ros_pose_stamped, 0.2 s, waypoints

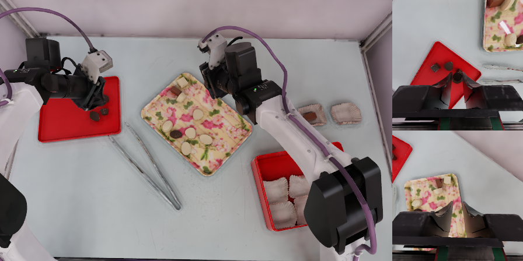R 540 -32 99, 63 48 -61, 61 -79 0, 25. L 491 288 77, 41 -42 -81, -70 -71 1, 24. Camera 161 0 750, 33 1 -94, 2 -100 0
right_pose: {position: {x: 0.5400, y: -0.0322, z: 0.0989}, orientation: {x: -0.850, y: -0.288, z: -0.418, w: 0.142}}
right_gripper: {position: 0.0253}
left_pose: {position: {x: 0.4909, y: 0.2881, z: 0.0775}, orientation: {x: 0.881, y: -0.358, z: 0.283, w: 0.123}}
left_gripper: {position: 0.0237}

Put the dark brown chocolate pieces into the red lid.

right_pose: {position: {x: 0.5349, y: 0.0075, z: 0.0929}, orientation: {x: -0.837, y: -0.331, z: -0.404, w: 0.162}}
right_gripper: {position: 0.0242}
left_pose: {position: {x: 0.4956, y: 0.3237, z: 0.0997}, orientation: {x: 0.881, y: -0.328, z: 0.322, w: 0.112}}
left_gripper: {position: 0.0133}
